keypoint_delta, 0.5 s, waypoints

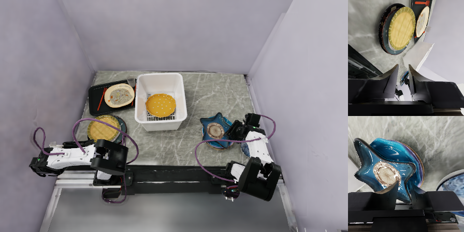R 338 896 400, -13 86 49, 80 38 -46, 35. L -385 795 302, 7 62 78, 4 -79 62, 32. Camera 959, 2 86 51, 100 -3 0

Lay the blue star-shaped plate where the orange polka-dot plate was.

R500505500514505493489493509 L500500500500504497500497503
